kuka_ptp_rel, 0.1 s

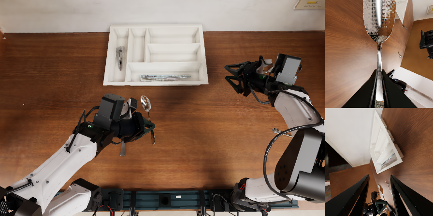R joints -15 92 58 -13 -52 54, 412 -220 175, 61 66 -44, -36 -27 -89, 45. L joints -23 68 34 -18 35 -52, 231 52 115, 24 -72 -65, 21 -62 76, 11. Camera -5 10 813, 40 0 -91, 0 -100 0

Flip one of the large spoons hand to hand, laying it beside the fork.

R: PTP_REL {A1 -0.70, A2 3.87, A3 6.37, A4 -5.88, A5 5.86, A6 0.11}
R: GRIP(45.4)
L: PTP_REL {A1 -2.70, A2 1.39, A3 2.47, A4 -5.04, A5 -5.56, A6 1.17}
L: GRIP(0.0)
